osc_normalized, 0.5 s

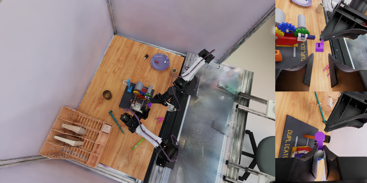R 205 -7 169, 49 76 -43, 43 22 88, 14. L 235 52 176, -24 -95 -21, -90 13 42, 32. Camera 214 303 1349, 10 -28 -95, -94 -34 0

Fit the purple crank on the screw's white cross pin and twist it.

[-0.001, -0.001, -0.002, 0.000, 0.000, 0.000, 1.00, 0.131, 0.110, 0.037, 0.183, 0.422, 0.219, -0.39]
